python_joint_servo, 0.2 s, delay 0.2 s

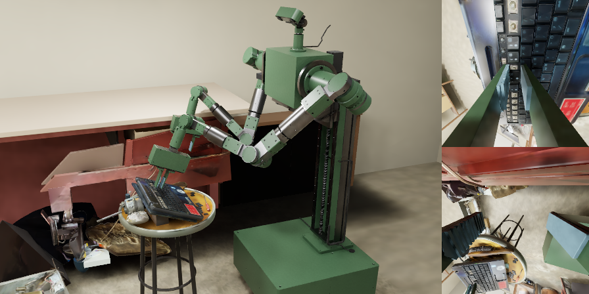R joints 115 -106 -57 -119 -20 117 47, 394 -398 128, 28 1 -96, -96 -3 -28, 86. L joints -130 -110 153 -64 -5 89 23, 591 -23 120, 41 0 -91, -91 -5 -41, 15. Camera 938 1681 909, -32 -88 -34, -94 34 0
right.servo_j([2.001, -1.845, -0.990, -2.085, -0.344, 2.038, 0.814])
right.gripper.move(0.086)
left.servo_j([-2.272, -1.923, 2.662, -1.111, -0.093, 1.548, 0.398])
left.gripper.move(0.015)

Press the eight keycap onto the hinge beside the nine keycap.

left.servo_j([-2.273, -1.930, 2.659, -1.075, -0.092, 1.514, 0.402])
left.gripper.move(0.000)
